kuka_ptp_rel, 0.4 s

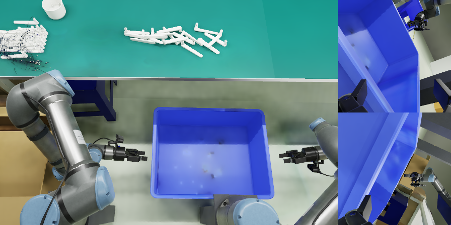R joints -141 -186 -49 -108 120 71, 288 -659 331, -13 96 -25, -47 16 87, 86. L joints -61 -185 -117 -31 33 93, 289 58 334, -2 -97 -25, -47 -21 86, 87. Camera 20 -44 1694, 36 -1 -93, 1 -100 2

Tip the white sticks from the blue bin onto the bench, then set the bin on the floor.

END
